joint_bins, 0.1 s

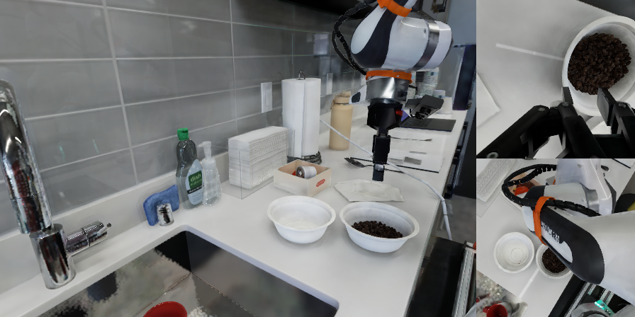R joints -6 -13 -37 -153 1 127 -60, 266 -202 124, -11 29 -95, -27 91 31, 30. Camera 100 450 385, 65 -69 -32, -74 -67 -5

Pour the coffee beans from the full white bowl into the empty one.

128 130 128 128 129 130 126 88
